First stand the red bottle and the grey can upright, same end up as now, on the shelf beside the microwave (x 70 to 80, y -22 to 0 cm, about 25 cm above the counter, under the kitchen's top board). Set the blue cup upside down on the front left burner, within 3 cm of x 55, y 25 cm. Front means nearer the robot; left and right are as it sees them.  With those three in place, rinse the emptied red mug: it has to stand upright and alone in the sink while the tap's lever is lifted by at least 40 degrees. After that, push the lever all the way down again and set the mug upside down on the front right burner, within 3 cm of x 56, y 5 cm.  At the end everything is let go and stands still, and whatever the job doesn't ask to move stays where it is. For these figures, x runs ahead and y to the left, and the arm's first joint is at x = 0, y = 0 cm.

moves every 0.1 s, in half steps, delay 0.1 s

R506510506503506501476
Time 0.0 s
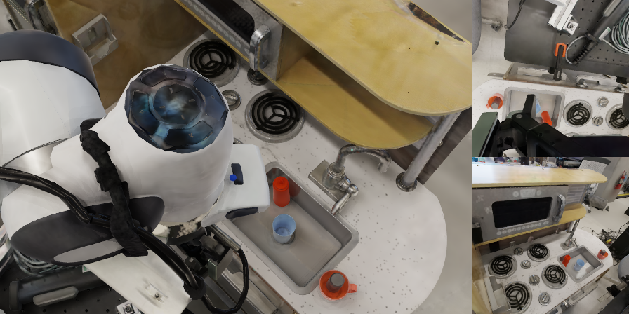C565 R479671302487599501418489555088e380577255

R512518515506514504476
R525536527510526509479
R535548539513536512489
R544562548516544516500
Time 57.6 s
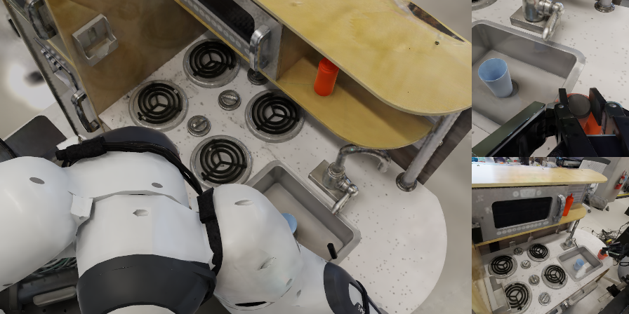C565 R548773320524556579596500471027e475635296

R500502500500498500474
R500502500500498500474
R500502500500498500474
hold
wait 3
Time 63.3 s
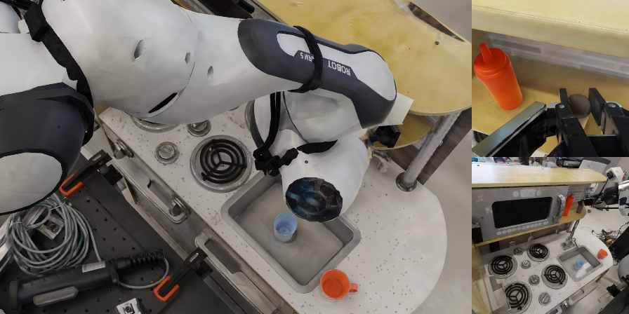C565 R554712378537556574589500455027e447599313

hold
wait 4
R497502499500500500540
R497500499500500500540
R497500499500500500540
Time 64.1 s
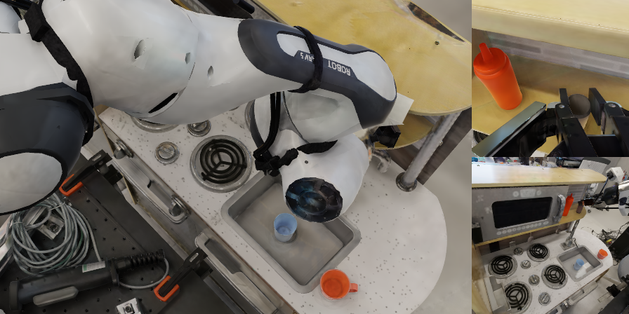C565 R554713378537556574589500455035e447599313

R499494503500500500540
R499488504502500499535
R501484504501500497526
R488480477502500499518
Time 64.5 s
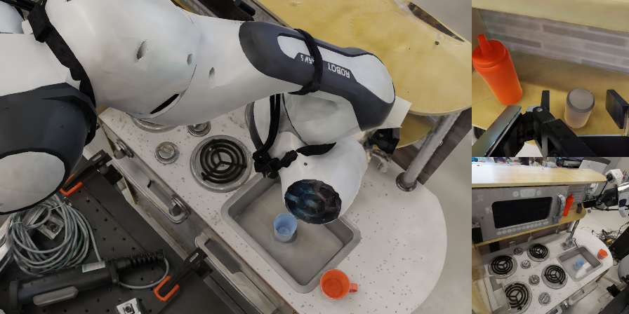C565 R553714378537557574589500455069e447599313

R476476449502500499509
R461472425
R460474436
R449474433496492499500
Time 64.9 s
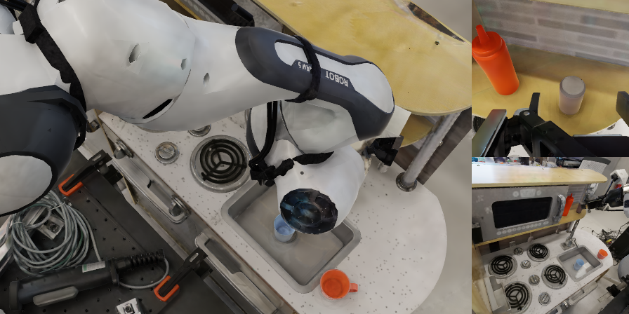C565 R552713370538558572589500453078e446596311

R441476430490490501500
R434482428478482504500
R429486425468480507500
R431490431459480510500
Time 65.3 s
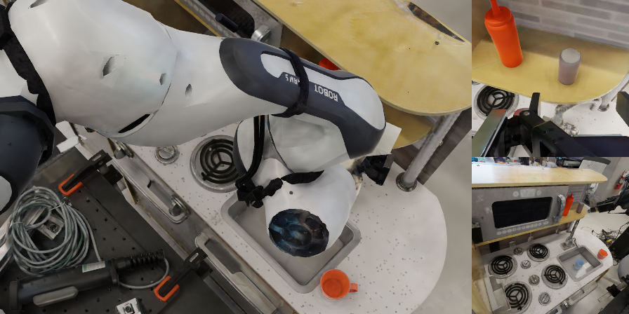C565 R546712360534564569591496459078e441591307

R433494441453480512500
R437496452452478513500
R439500460449478512500
R443504459449480512500
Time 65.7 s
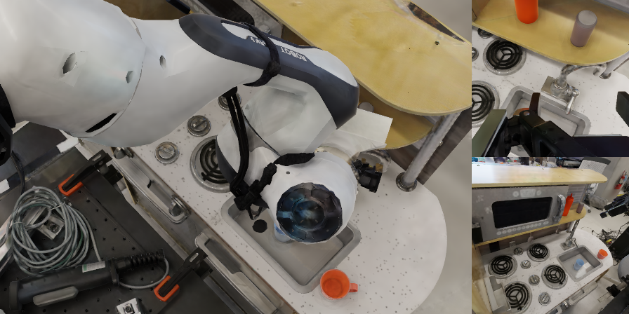C565 R538712352522581554595493471078e436587305

R447506457449480512500
R449508457449480512500
R451510456450480509500
R451512458450480509500
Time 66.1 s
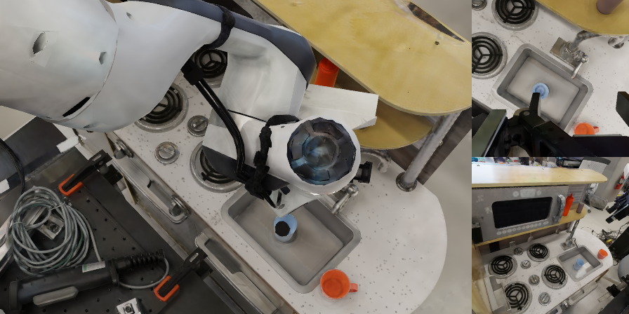C565 R532714347514594532598491484078e432585307

R448516461451478511500
R451520462451476511500
R453526463449476512500
R460540463448474510500
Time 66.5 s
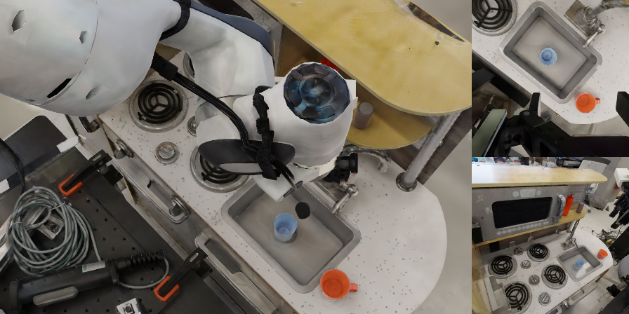C565 R525716343507599510600493497078e428585310

R465550468448472508500
R473572478450468503500
R480586486451466500500
R492568490464474500500
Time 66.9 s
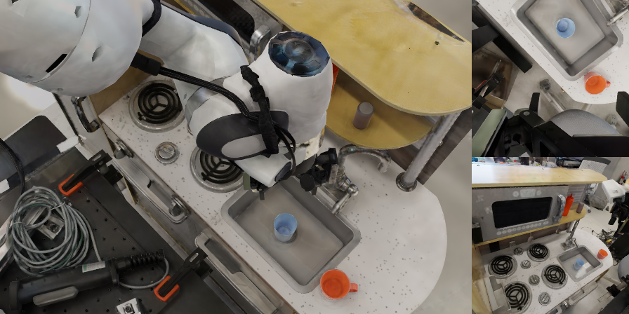C565 R518724340505599489599497514078e427588317

R506572498471476497500
R517576507476474493500
R520586514480470492500
R515574514483474495500
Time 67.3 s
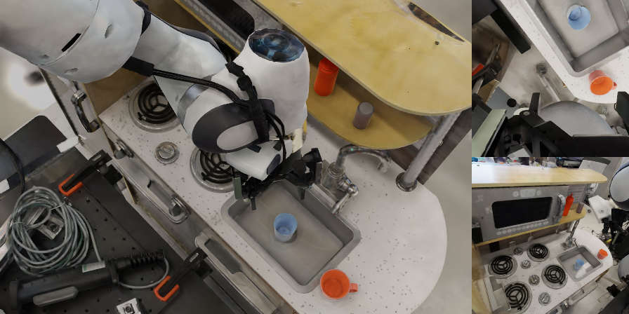C565 R516735341508597479597497524078e427595326

R512580517483472495500
R514584521483468495500
R515592524483464495500
R514580521486470496500e522564543
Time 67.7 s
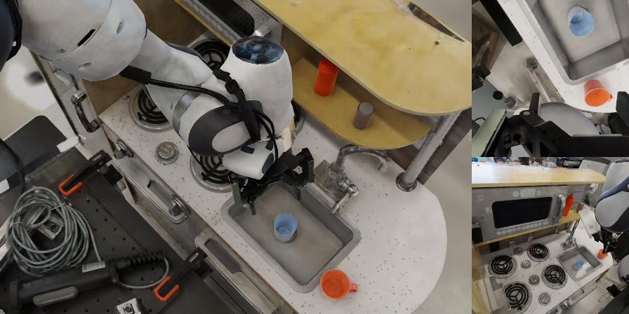C565 R516746344514596475593496536078e428603334

R516586520484468497500
R518590521484468497500
R520598527484466497500
R518584521488472496500
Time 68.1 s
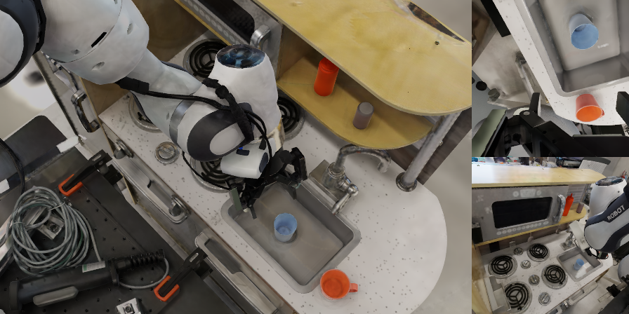C565 R516757347519594471588497548078e429612340

R523584522488472496500
R524580519489472498500
R524576521487474498500
R522570520489476498500
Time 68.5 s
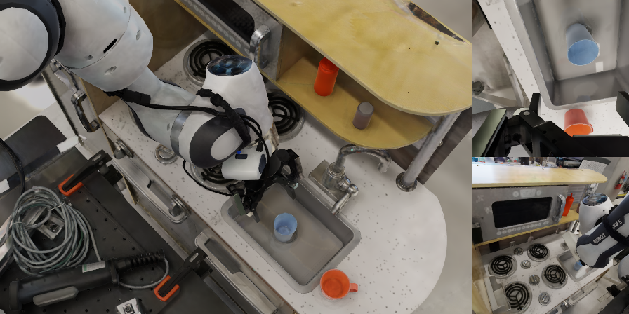C565 R518767349525592469582497557078e430621346

R521560518489478500500
R518552515492480501500
R517544511492482501500
R514538510494484500500
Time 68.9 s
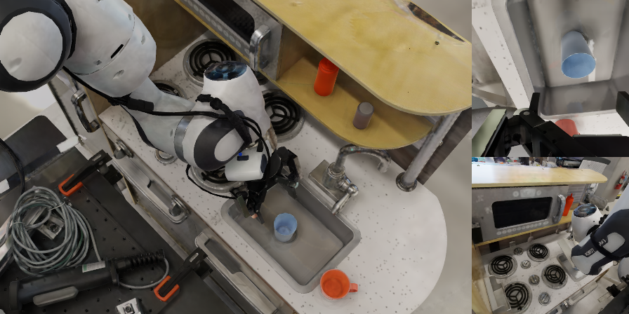C565 R519773351529590468578498563078e430628348

R513536508494486502500
R512534509494486502500
R511534507494486502500
R511534507494486502500
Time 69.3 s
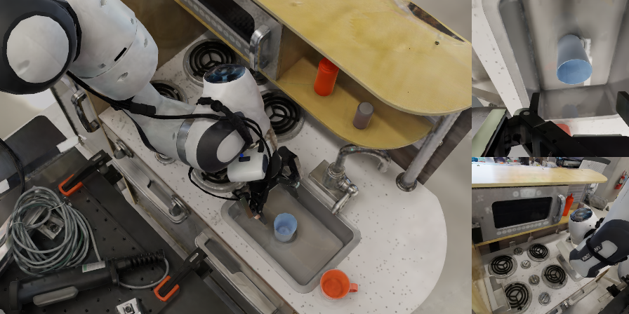C565 R521776352530589467576498565078e430632350

R508530506494488502500
R506524504495490504500
R505518502497492503500
R503516501497492503500
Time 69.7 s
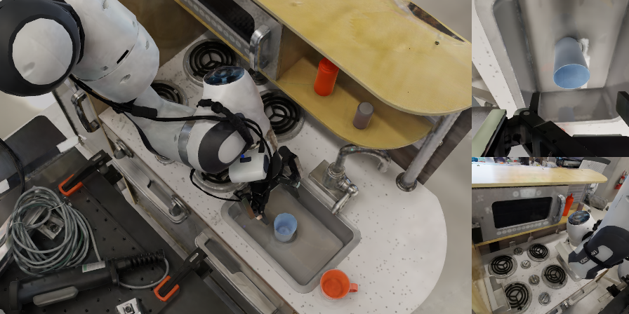C565 R521778353531589467574498567078e431634350

R502514499497492503500
R502514499497492503500
R502514499497494503500
R503512501
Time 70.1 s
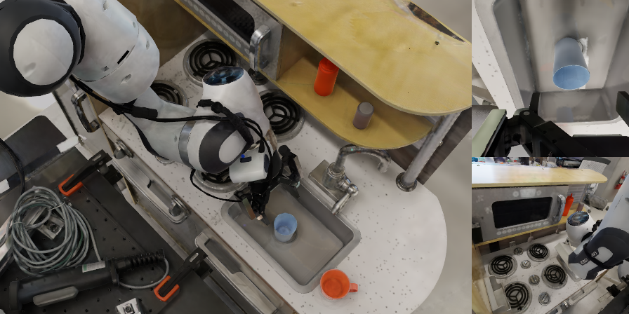C565 R521779353532589467573500569078e431635350

R503508501
R502504499
hold
hold
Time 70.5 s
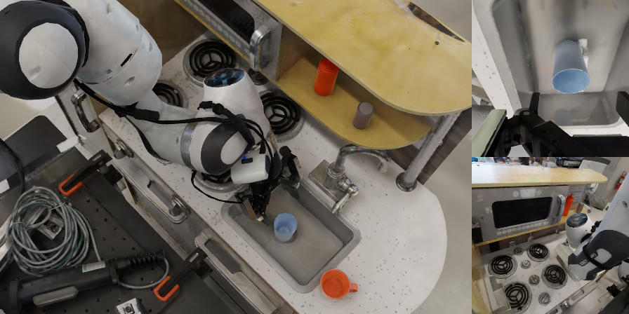C565 R522780353532589467572500569078e432636350

hold
R496498501
R496498501
R496496501
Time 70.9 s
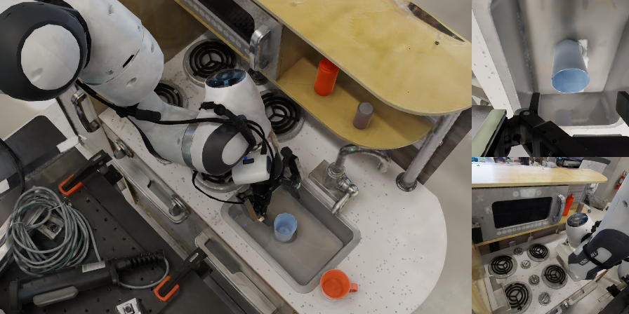C565 R522780353531589467572500569078e432636350

R497496499
R497496499
R497496499
R497496499
R497496499
R497496499
R497496499
R497496499
R497498499
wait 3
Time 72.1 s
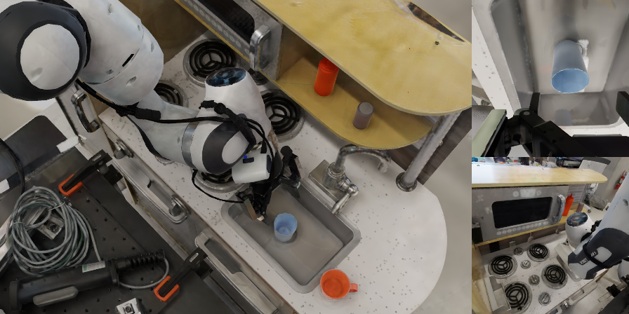C565 R522780353531589467572501569078e432636350

R502510495
R505520490
R508530487
R511540483
R516548484
R519552487
R523552494
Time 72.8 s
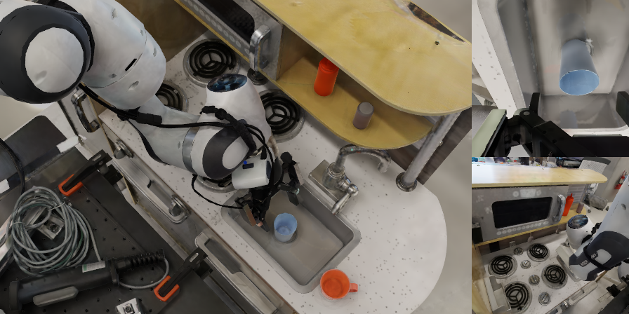C565 R521783350530589465573503568078e433638350

R525550498
R526546501505498496500
R523536505505498496500
R523534505505498496500
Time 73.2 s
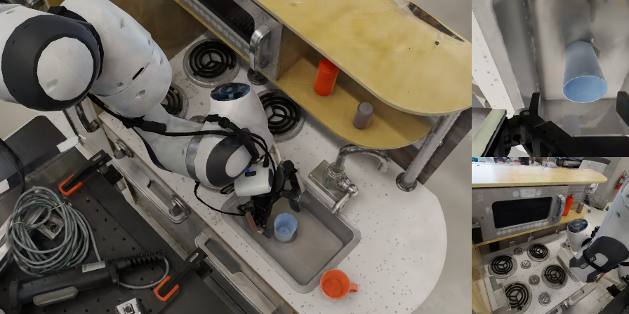C565 R522787348530589465573503568078e435641349

R520534503505498496500
R520536503505498496500
R520538502505498496500
R518534504505498496500
